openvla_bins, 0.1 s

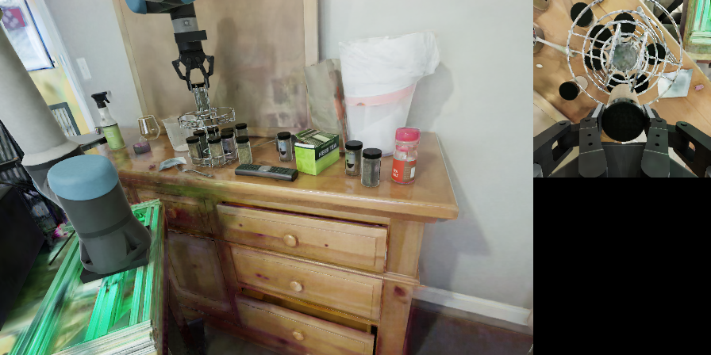R -228 -308 902, 11 89 45, -93 25 -27, 41. Camera 355, -12 -89 -44

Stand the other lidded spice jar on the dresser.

129 124 128 128 128 128 5
